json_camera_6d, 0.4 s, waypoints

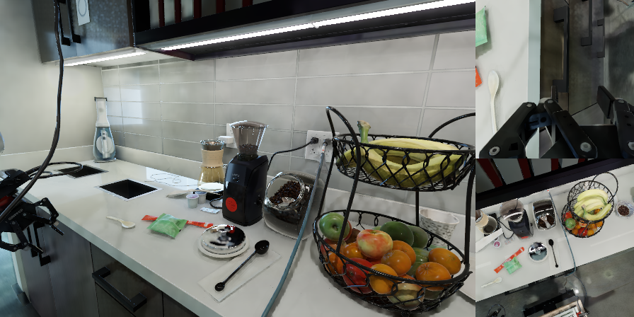R -491 216 605, 55 75 36, -48 64 -59, 52. Camera 402, 3 -97 -22
{"arm": {"position": [-0.491, 0.216, 0.605], "rotation": [0.677, -0.154, -0.719, -0.485, 0.642, -0.594], "gripper": 0.052}}

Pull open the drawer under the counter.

{"arm": {"position": [-0.425, 0.333, 0.654], "rotation": [0.677, -0.156, -0.719, -0.489, 0.635, -0.598], "gripper": 0.052}}
